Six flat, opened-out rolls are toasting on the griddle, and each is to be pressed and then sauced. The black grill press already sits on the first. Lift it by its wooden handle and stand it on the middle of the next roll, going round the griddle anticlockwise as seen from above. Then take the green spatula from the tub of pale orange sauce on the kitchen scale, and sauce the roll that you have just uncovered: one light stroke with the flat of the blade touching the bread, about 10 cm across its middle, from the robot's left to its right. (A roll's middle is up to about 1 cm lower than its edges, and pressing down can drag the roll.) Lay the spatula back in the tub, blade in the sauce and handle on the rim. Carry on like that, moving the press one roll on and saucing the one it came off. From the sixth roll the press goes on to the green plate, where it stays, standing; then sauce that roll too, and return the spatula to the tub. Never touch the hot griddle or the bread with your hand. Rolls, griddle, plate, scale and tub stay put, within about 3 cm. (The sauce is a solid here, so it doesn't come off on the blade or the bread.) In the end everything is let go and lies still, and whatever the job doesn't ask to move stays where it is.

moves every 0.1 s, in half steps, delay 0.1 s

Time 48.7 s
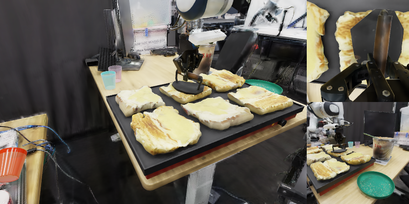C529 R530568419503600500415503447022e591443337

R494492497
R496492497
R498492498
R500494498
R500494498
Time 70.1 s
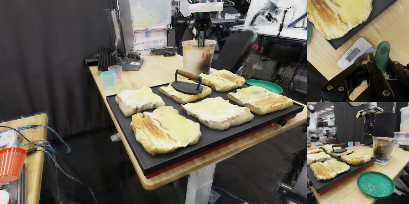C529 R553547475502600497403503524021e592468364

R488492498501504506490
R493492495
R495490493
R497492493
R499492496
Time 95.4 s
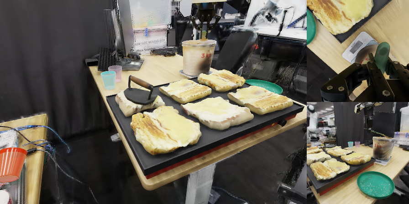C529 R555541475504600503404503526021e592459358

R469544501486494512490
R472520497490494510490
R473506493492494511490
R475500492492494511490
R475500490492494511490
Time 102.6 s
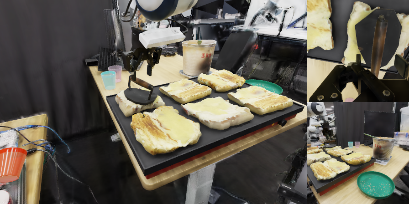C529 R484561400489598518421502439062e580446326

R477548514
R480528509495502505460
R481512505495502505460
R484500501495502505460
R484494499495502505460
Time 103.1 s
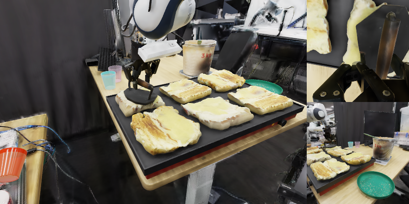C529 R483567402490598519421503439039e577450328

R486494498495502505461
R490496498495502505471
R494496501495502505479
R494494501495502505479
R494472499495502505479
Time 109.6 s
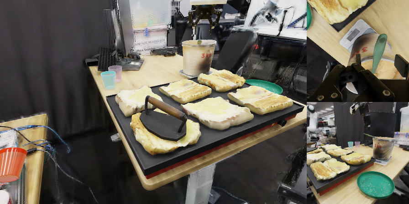C529 R553532474507597525403501524063e593449347

R480498488491496505500
R483500493493496503500
R490502498
R496504501
hold
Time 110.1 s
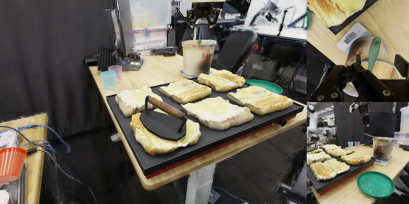C529 R551532472505597522402500522063e592449347

hold
hold
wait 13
R501520504
R504540515
R505560519502502500500
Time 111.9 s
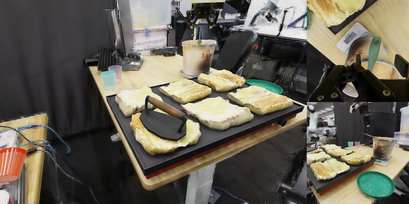C529 R551533473505598521402500522063e592450349

R506576525
R503576529504502501493
R501572529504500501493
R498550524506500501488
R497528520506500501494
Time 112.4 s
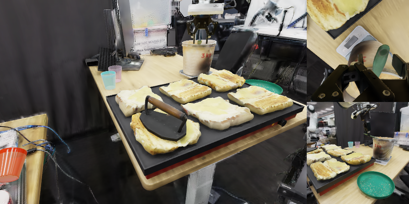C529 R552545475506598520403502523054e590454351

R495512517506498503489
R495504515506500503494
R495504515506500503487
R495504515506498503493
R498506512504500503486
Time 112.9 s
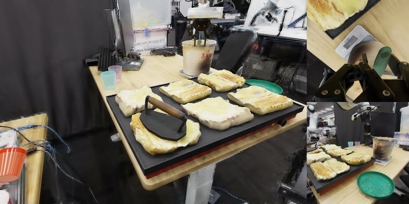C529 R552546476506598521403501523036e590455352

R499508508502500500492
R501506504502498500486
R500504502500498500493
R500502500500498500495
hold
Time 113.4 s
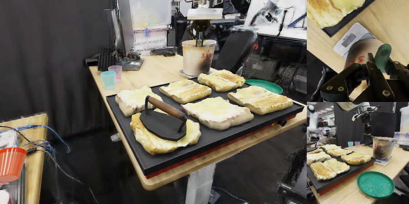C529 R552546477505597522403500523022e590455352

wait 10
R500474498504500499500
R500446500511500498500
R500404498517500497500
R503368492521502494500
R490364450516490491500
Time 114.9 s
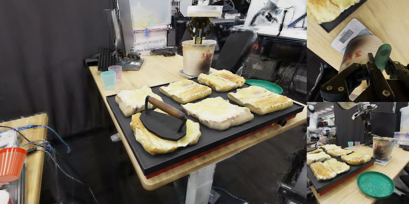C529 R550539479504596528402498521022e591452349

R477378409512478492500
R462420366506454491500
R456452340504432489500
R454486328504416489500
R455506322504410489500
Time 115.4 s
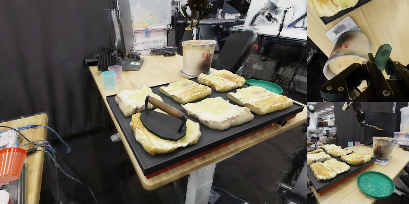C529 R538524461499594534400502491022e596440336

R458520320504406489500
R459526323504406489500
R460534329504406490500
R459540335506406491500
R460550341506406491500
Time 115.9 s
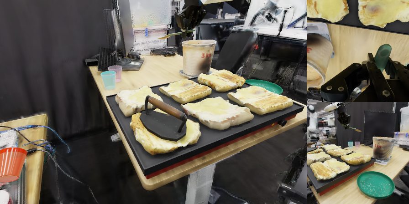C529 R525531431485594530424508436022e605431325

R458556345505406493500
R454566352503406492500
R455572358503406492500
R457576371505410493500
R459580381505414495500
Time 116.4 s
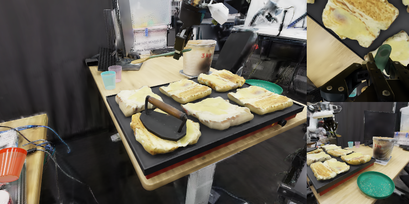C529 R515545403475595518475512404022e607430320

R469570409505440497500
R474562437504466499500
R485538469504486499500
R492520488
R496506499
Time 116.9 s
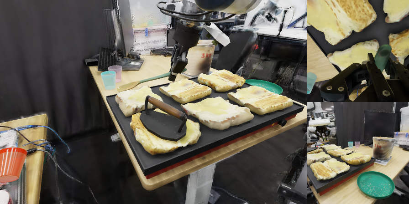C529 R510555389473595512501513401022e603431319

R499498504
R499498504
hold
hold
hold
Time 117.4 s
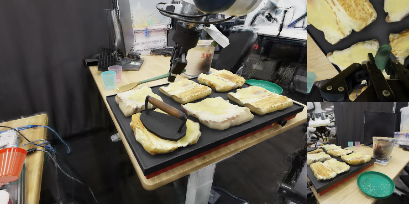C529 R510555390472595513501514401022e603431320

hold
R504532503500500498500
R508562503499500496500
R511572506499502492500
R511572508500502490500
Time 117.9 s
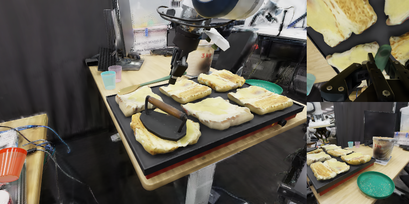C529 R511560390474596513501514401022e601432320

R516546513500502488500
R521524518500502486500
R532508526501504484500
R542502527499506480500
R552500529498506477500
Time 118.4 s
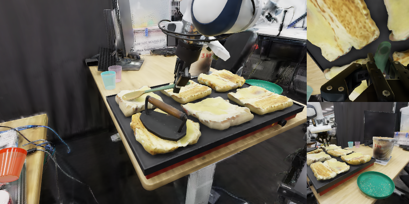C529 R516566392481597515502515401022e598434322

R556498528496506475500
R558496528498506477500
R558496526498506477500
R559494524497506479500
R559492522497506481500
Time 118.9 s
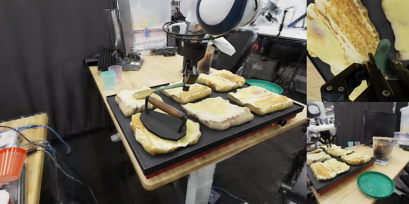C529 R526567398491599515503515401022e598434323

R557490522497506483500
R555490520498506486500
R548488516498506487500
R542488513498506489500
R535456510497506491500
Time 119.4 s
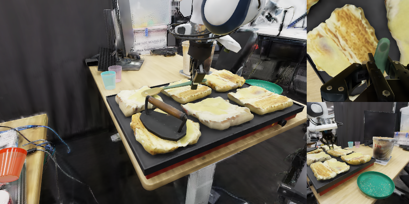C529 R533568402497599515502515401022e600433323

R529422509497504491500
R529388533497520495479
R529366558498538498479
R534366583498562500479
R538376598496578501490
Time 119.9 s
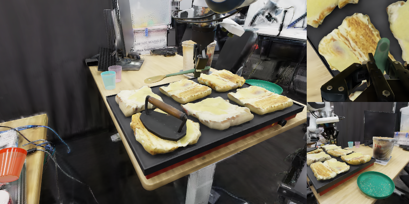C529 R536552408498599514489513402021e605431323

R538392608494586501490
R535404614494592501490
R529416617492594501490
R524426622491594503490
R520438629491596503490
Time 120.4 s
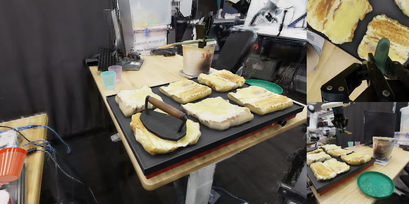C529 R542535426500599512443510418021e607431325

R519444635491596503490
R521452640492596501490
R520456643490594500490
R520470645489594502490
R519482649489594502490
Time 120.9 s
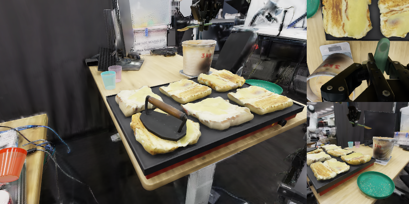C529 R548523452500600508405502468021e599440338

R518516643491594503490
R517546637492594501490
R509586599486570500490
R501614565480546499490
R496612534476526498490
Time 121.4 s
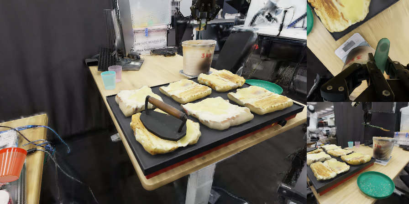C529 R552531473499600504401498516021e592457355

R493594517476514500490
R494564509482510501490
R497542506487508502490
R498518500492508501490
R499502496492508501490
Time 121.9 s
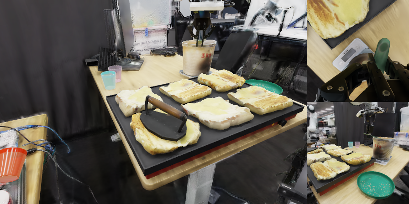C529 R552547476499600496402500519021e591469364

R499494496494508501490
R501494494494508501490
R503496494492506501490
R503496494492506501490
R503496496494506501490
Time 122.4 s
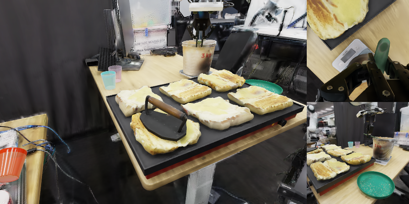C529 R551547475499600494402500521021e591470365

hold
hold
hold
hold
hold
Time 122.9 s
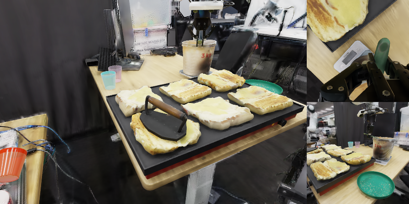C529 R552546475499600493403500523021e592472366

hold
hold
hold
R500498498500500500540
R500498498500500500540
R500498498500500500540
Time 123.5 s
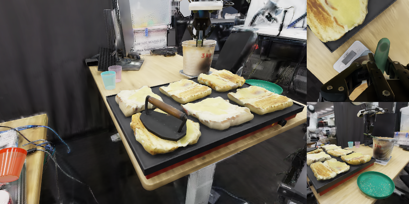C529 R551546475498600493403500523031e592472366

R500498498500500500532
R500472498500500500522
R500448498500500500513
R489418468500498500500
R480396438500496500500
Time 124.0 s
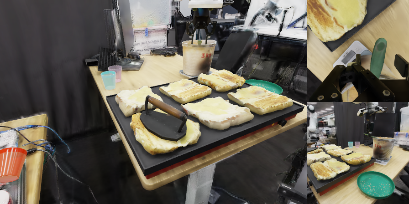C529 R550542475498600493402500522062e592469364

R466408391500484498500
R457428351501472496500
R455462322501462496500
R456488310503456496500
R464510307504454499500
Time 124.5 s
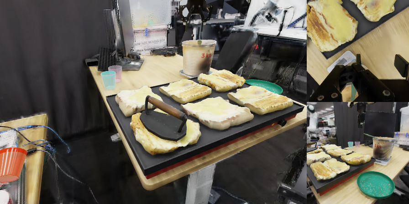C529 R537527454499600493400499508062e591454351

R468522306504452499500
R470528306504452501500
R468530306506452501500
R466532309506450503500
R465534313508450503500
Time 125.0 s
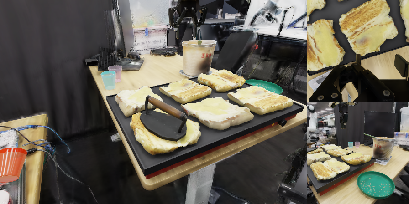C529 R524530422501600494402500482062e594439332

R466536320508450503500
R467538324508450501500
R467542328508450501500
R464544331510450504500
R463546337510450504500
